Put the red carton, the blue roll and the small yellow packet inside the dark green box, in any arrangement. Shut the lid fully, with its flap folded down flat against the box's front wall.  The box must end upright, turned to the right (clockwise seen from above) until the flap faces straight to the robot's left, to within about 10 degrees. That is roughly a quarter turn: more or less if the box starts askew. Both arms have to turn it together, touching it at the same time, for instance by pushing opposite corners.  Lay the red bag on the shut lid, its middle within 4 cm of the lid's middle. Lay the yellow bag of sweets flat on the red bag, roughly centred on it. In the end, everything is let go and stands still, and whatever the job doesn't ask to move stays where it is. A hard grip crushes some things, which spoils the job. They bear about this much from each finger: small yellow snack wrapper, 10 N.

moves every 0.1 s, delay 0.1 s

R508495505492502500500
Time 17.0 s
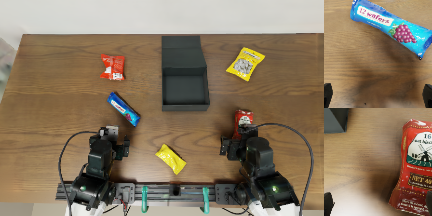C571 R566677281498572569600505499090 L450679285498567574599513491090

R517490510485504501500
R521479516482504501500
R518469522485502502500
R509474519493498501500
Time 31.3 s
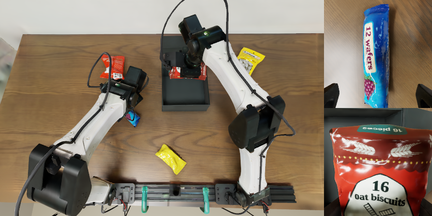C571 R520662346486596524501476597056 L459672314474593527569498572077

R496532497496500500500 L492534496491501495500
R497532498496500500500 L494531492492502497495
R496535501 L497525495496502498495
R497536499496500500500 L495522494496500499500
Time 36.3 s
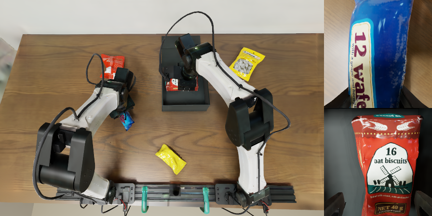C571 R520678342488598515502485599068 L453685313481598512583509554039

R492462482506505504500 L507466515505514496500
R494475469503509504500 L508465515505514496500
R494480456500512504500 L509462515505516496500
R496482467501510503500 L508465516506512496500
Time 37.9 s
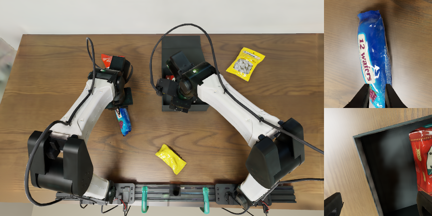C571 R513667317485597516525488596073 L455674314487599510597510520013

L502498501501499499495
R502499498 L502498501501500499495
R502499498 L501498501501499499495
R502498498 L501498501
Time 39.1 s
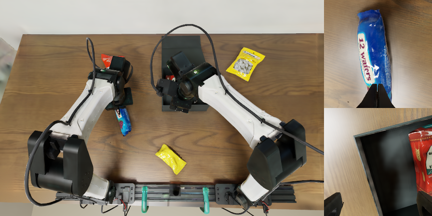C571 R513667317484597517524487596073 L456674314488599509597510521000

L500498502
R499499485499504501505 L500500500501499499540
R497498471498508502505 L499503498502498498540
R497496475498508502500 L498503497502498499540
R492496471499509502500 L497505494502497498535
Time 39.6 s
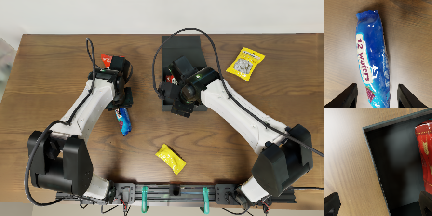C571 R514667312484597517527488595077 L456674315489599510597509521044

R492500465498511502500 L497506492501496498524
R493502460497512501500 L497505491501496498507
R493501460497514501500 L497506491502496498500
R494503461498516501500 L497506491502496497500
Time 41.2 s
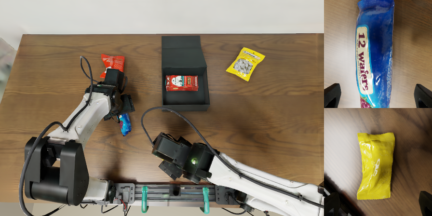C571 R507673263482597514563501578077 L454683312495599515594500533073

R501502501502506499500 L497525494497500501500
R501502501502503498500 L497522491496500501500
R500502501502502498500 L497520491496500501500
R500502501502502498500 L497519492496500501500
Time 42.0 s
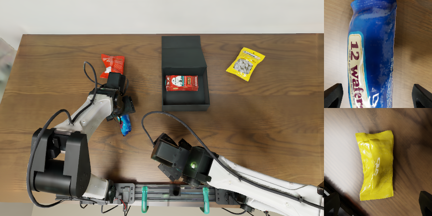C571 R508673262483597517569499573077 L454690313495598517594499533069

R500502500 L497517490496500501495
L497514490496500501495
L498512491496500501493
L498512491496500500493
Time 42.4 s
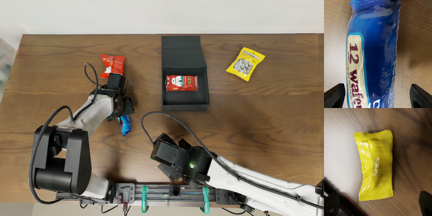C571 R508674262484597517569499573077 L454691313495598517594499533063

L498512492496500500493
L498511492497500500493
L498509493497500501493
L498505495498500501493
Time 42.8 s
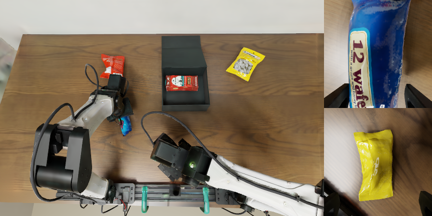C571 R508674262484597517569499573077 L453693312495599515594500534052

L499502498499500500493
L500501499500500500493
L500501499500500500493
L500501499500500500493
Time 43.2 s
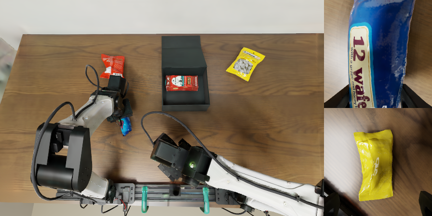C571 R508674262484597517569499573077 L453694311495599514594500534044

L500501499500500500493
L500501499500500500493
L500500499500500500493
L500500499500500500493
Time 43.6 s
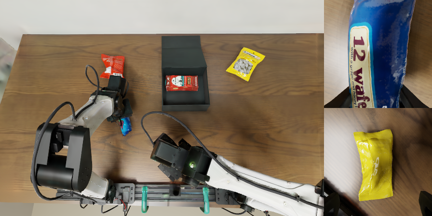C571 R508674262484597517569499573077 L453694311495599514594500534039

L500500499500500500495
L500500499500500500506
hold
hold
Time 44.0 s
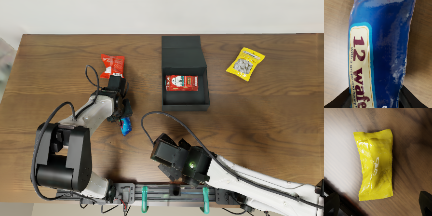C571 R508674262484597517569499573077 L453694311495599514594500534038

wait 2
L500486499499504500500
L500472499499508500500
L500457502500515500500
L502442516506522499500
L506435527511526499500
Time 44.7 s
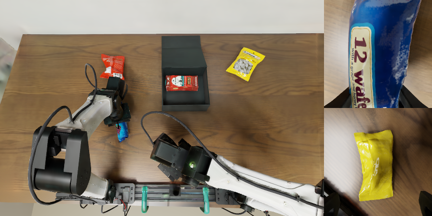C571 R508673262484597517569499573077 L452690304495600503596504526038

L508435527511529499500
L511441523509530499500
L514446521508531498500
L519449522509531498500
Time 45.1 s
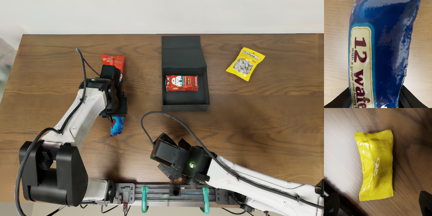C571 R508673262484597517569499573077 L453676307497600505600503501038

L523451522510531498500
L529455522510531498500
L532459521509531498500
L536465522508531498500
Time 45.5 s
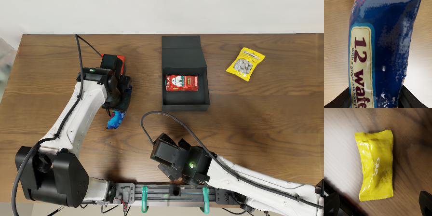C571 R508673262484597517569499573077 L459666310501600508596501473038

L539472522507531498500
L543480521506531499500
L546483521506530499500
L548484522506529498500
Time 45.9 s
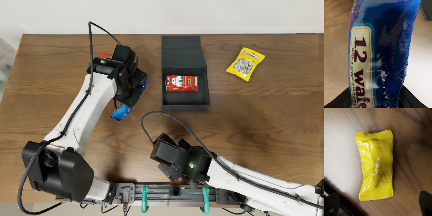C571 R508673262484597517569499573077 L469661315504599511584502446038

L549485522506529498500
L536486517506521498500
L537487516506521498500
L541486518506523498500
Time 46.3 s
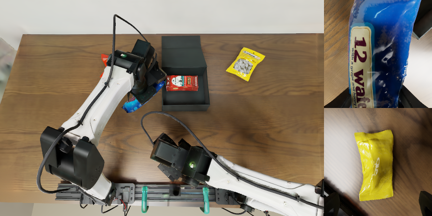C571 R508673262484597517569499573077 L481661319507599511568503427038

L537486517506519497500
L539487515506521497500
L542486517506522497500
L537486516506519497500
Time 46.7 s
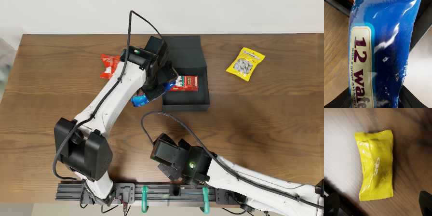C571 R508673262484597517569499573077 L491660323509599511553505415038

L540488514506521498500
L543487515506523498500
L537486515507519497500
L537488513506519497500
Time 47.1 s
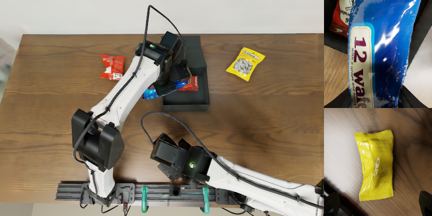C571 R508673262484597517569499573077 L502660326512599512535507407038

L535487513506518497500
L537487514506518497500
L530488508505515497500
L526488507505513497500
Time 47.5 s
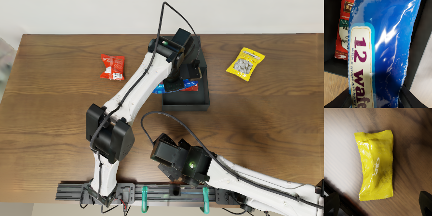C571 R508673262484597517569499573077 L510661329513598512520509402038

L524487507505512497500
L524487508505511496500
L523488506504510497500
L521488504504509497500
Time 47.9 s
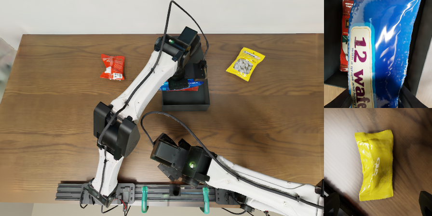C571 R508673262484597517569499573077 L514660331515598513511511401038

L521488505504508497500
L520488504504508496500
L520488505504508496500
L517489504503507497500
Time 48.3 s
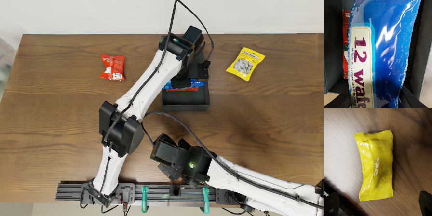C571 R508673262484597517569499573077 L517660332515598513505512401038

L515489503503505497500
L514489501503504496500
L513488501503504496500
L512488501503503496500
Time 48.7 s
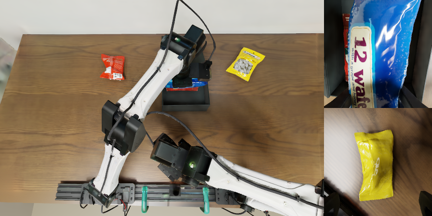C571 R508673262484597517569499573077 L518660333515598513503512401038

L512488501503503496500
L510490501503502497500
L507493501502502498500
L503496501
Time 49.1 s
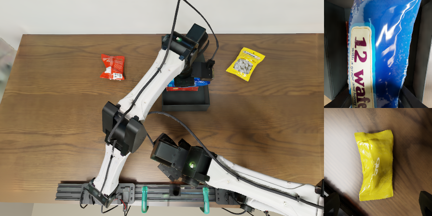C571 R508673262484597517569499573077 L520658333518597514501514401038

L501498501
hold
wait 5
R499508500498499499500 L501516497498500501509
R497515500496499498500 L503530494496500502500
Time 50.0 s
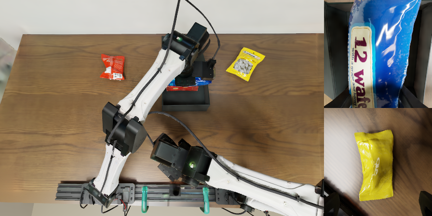C571 R508674262484597517569499573077 L521657333519597515500516401038

R497515499496499498500 L501532492495500503500
R498518500496499497500 L500536489494500504500
R498521502495500497500 L501540491495499503500
R499519501496500497500 L499534491495499503500
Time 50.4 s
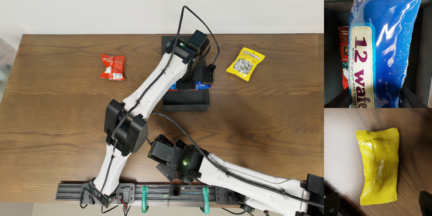C571 R506678262487598513567500574077 L523666332518598513499513401039

R500517501497500498495 L497536492494499503500
R499516501499500500495 L498537495495498503500
R501514501 L497530495496498503500
R506518499 L496532493495498503500
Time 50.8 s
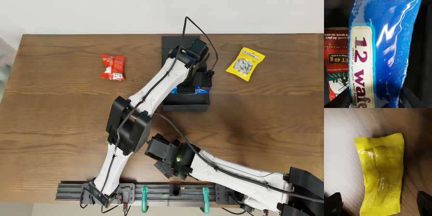C571 R504682263487599511567500574073 L523676332516598510498511401039

R508520498498501498500 L497529494496498502500
R510521498498501497500 L497527494497498502500
R510522498498501496495 L496526494496498503500
R509522498498501497495 L496524495496498503500
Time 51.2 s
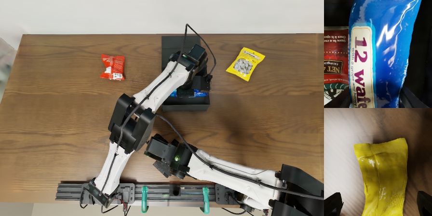C571 R503686263486598511567501574072 L523683332515598509498509400039

R510521498498501497500 L497521496497498502500
R511517497498501497500 L497516497498498501500
R511516497498500497500 L496513497498498501500
R510517498498500497500 L495512498497498502500
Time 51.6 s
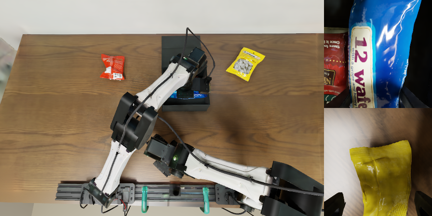C571 R503689264486598511567501574068 L523686332515599508498508400039

R510519498498500497500 L495513499497498502500
R511519498498501497500 L496513501498498501500
R511516497498501497500 L496507503
R512513496498501497500 L497503503
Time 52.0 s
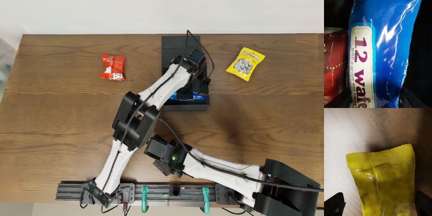C571 R502692264486598511567501574068 L523690331513599506498506400039

R511511496498501497500 L498501503
R511510497498501497495 L498501502500499500514
R511509497498501497495 L498501502500499500513
R510509497498501498495 L498501502500499500507
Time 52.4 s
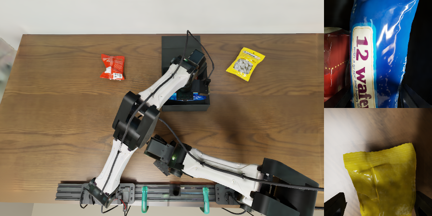C571 R503693264487599511567501574065 L523690331513599505498506400049

R508507497499501498495 L499501502
R505504498499500499495 L499501502
R502502499500500499495 L499501501
R501501500500500500495 L499502501
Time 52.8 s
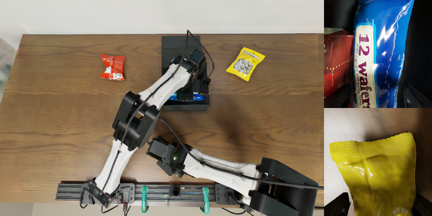C571 R505695263489599510567500574058 L523690332513599506498506400052

R501501500500500500495 L499502501
R501500500500500500495 L499502501
R500500500500500500495
R500499500500500500495
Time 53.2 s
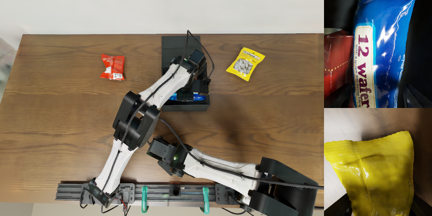C571 R505695263489599510567500574051 L523690332513599505498506400052

R500499500500500500495
R500499500500500500495
R500499500500500500495
hold
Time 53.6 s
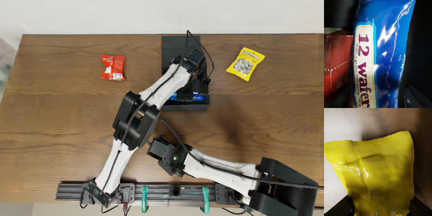C571 R505695263489599510567500574046 L523690332513599506498506400052

hold
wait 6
L500490499
L500481499
L500469500502500499500
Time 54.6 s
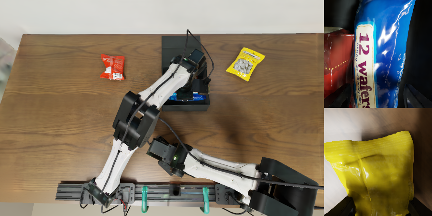C571 R505695263489599509567500574045 L523689332513599505498505400052

L500461500503500498500
L498453501504500498500
L497443505506500496500
L498443508507500495500
